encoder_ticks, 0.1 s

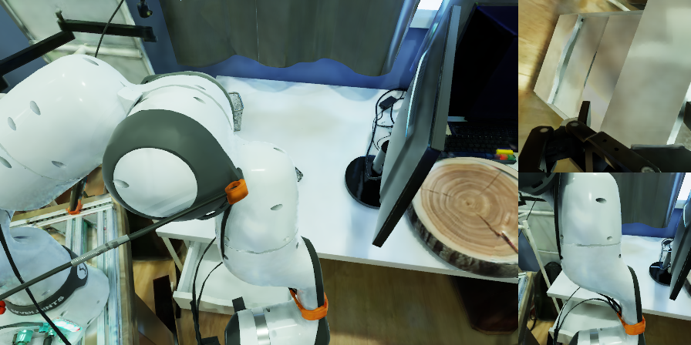R joints -5 57 -24 -125 78 122 -98, 328 -115 -98, 3 62 -78, -1 78 62, 88. Camera 303 -320 764, 20 59 -78, 95 -33 0
1988,2697,1776,621,2934,3432,933,88

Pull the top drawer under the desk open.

2018,2707,1761,615,2952,3513,916,88
